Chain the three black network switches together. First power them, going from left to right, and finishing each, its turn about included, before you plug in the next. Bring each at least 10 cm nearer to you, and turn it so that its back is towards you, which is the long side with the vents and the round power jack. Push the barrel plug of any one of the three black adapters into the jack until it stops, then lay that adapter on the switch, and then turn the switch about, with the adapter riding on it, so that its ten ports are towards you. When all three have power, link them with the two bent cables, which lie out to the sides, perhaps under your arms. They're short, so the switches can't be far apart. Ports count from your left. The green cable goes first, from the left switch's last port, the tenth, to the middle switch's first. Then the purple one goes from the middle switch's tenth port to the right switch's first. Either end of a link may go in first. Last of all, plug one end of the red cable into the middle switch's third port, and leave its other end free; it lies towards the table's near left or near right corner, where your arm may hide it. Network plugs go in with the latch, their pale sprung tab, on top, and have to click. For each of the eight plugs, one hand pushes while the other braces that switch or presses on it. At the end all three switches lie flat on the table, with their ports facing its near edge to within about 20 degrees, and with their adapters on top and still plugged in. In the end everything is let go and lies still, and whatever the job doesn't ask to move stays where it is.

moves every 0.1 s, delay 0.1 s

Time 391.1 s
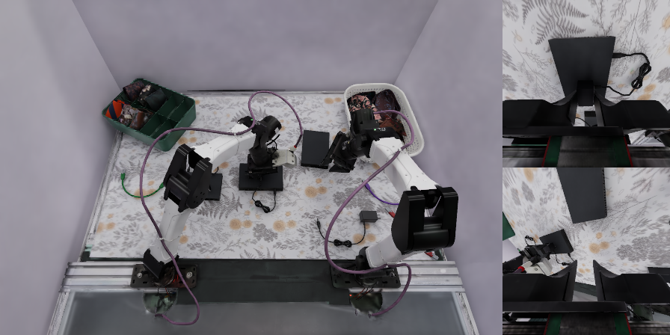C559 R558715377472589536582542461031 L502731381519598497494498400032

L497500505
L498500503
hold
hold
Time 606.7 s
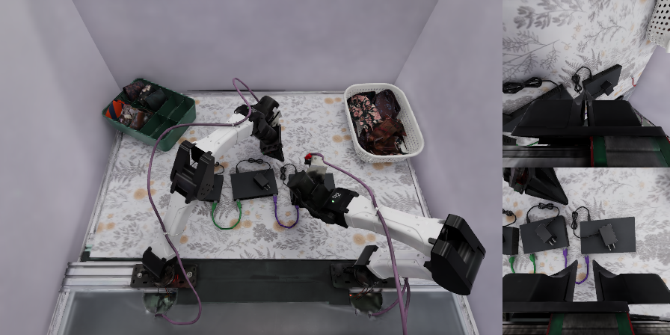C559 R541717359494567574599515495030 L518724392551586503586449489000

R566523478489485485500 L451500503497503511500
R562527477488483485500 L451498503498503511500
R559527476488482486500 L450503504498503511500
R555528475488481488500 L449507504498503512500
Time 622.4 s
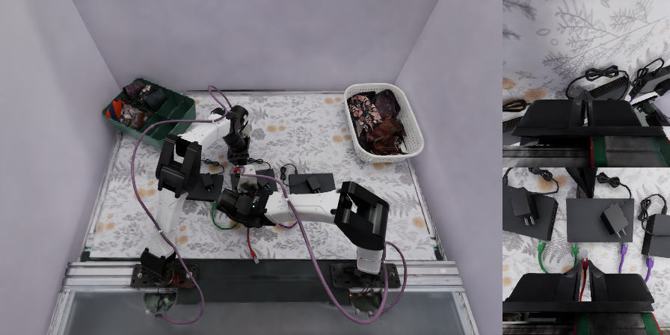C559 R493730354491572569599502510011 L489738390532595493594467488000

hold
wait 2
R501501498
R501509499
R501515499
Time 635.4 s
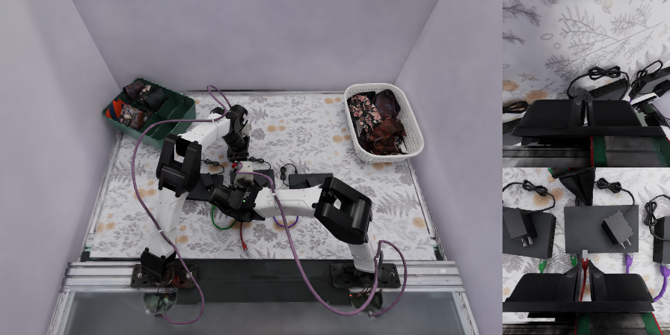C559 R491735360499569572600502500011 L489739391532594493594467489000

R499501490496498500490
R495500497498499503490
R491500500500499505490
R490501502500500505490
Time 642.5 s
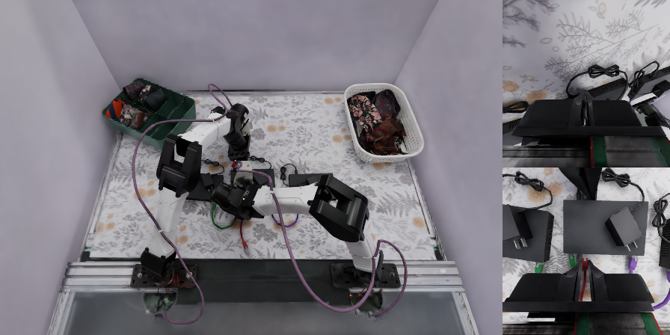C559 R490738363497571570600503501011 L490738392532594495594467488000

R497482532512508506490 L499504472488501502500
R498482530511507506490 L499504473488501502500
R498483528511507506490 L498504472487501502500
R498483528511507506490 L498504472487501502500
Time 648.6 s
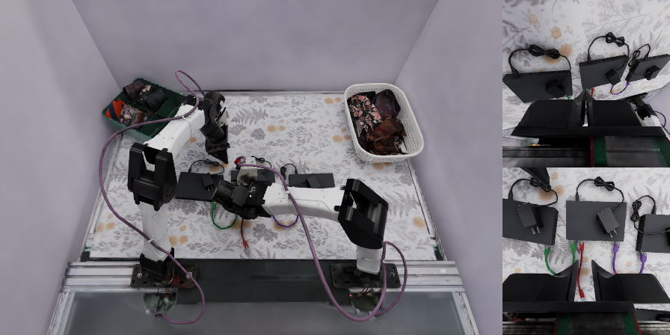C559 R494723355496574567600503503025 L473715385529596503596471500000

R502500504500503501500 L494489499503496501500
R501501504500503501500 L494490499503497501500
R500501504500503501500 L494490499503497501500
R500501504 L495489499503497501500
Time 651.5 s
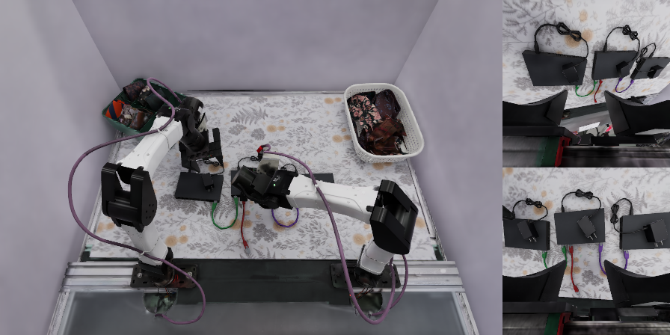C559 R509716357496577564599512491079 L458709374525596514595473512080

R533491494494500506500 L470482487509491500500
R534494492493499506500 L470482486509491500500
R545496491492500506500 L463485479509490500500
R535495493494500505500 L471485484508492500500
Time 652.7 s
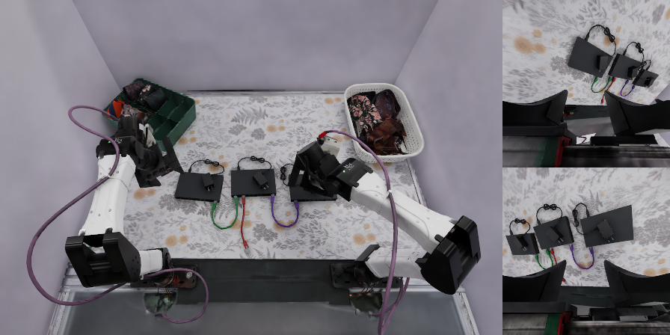C559 R543707359492583556593526474079 L428697358518590539588468535080

R529499488493496506500 L491493485504501499500
R529500487492495506500 L502498492501504499500
R536500488491496507500 L505501496500504498500
R542497489491498507500 L504501496500503499500
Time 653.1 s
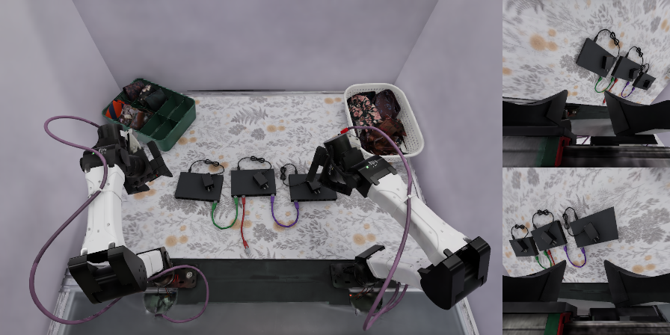C559 R555705359492585552590529468079 L425695355517589542588467535080

R538494487492496508500 L504501497
R531492488493495508500 L503501497
R518489491496493508500 L502500498
R512489493498492507500 L501499499
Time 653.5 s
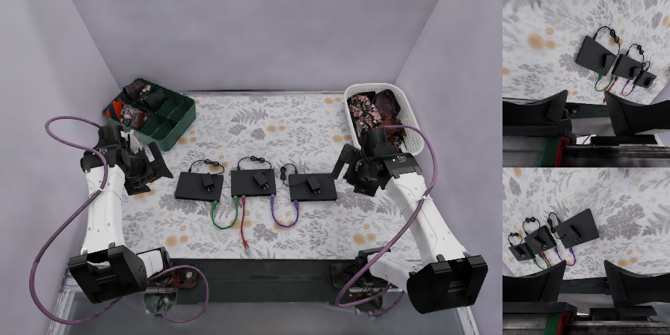C559 R570704357491589545586529459079 L426696355518589541588467534080

R509491494498492507500 L500498500
R510493495498494507500
R510494497498495506500
R505494498499494506500
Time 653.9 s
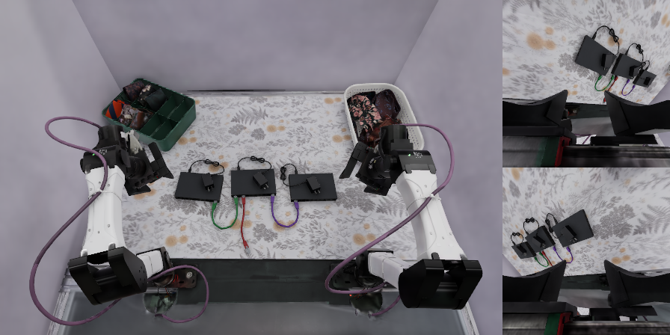C559 R575702355488590543585531458079 L426696354518589542588466533080

R502495498500494505500
R501495499500495505500
R501495499501495505500
R501494500501496505500
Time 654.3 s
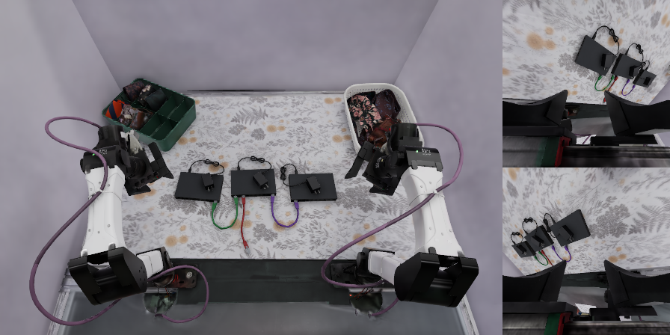C559 R578702355487590541585531458079 L426696354518589542588466533080

R501494500501496505500
R498495500501496505500
R495496500501495505500
R493497500502495504500
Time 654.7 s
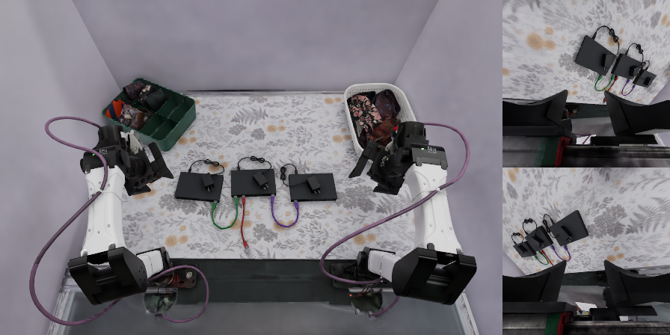C559 R580701355486591540585532457079 L426696354518589542588466533080

R493497500502495504500
R493496501502496504500
R493496501502496504500
R494496501502497504500
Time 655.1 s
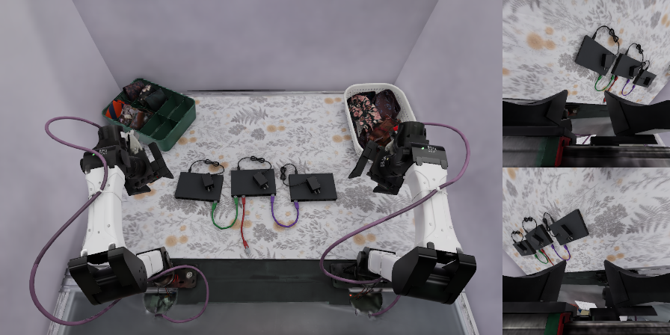C559 R579701355484590540585533459079 L426696354518589542588466533080

R496497501502498503500
R498498501
hold
hold
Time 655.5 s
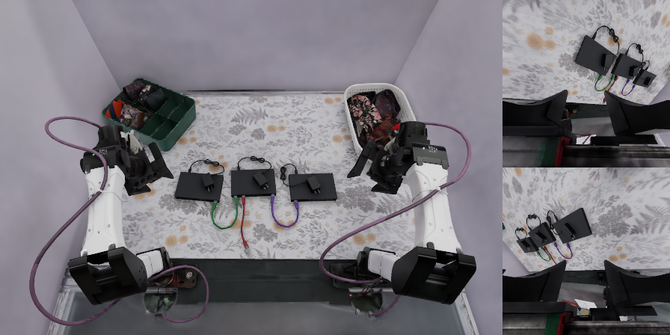C559 R578700355481589541585536461079 L426696354518589542588466533080

hold
hold
hold
hold
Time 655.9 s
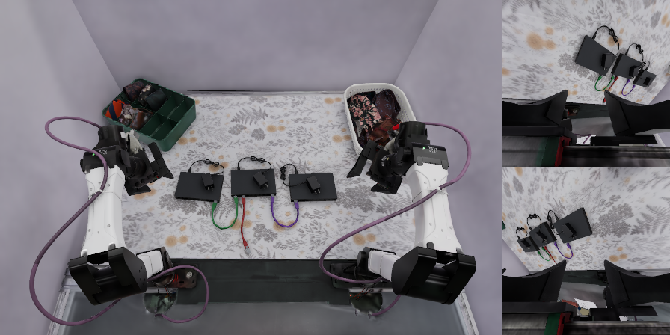C559 R578700355481589541585536461079 L426696354518589542588466533080

hold
hold
hold
hold
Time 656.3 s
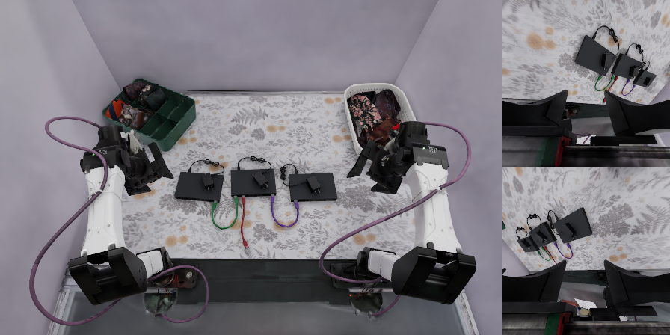C559 R578700355481589541585536461079 L426696354518589542588466533080

hold
hold
hold
hold
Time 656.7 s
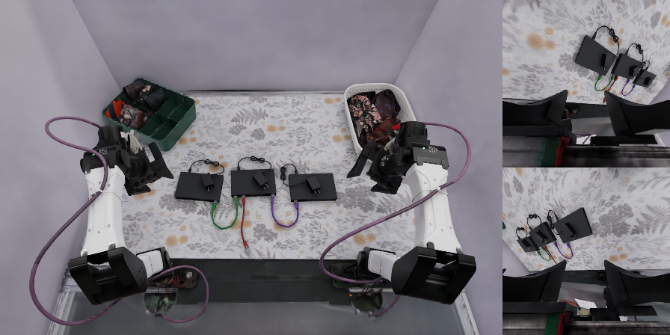C559 R578700355481589541585536461079 L426696354518589542588466533080

done
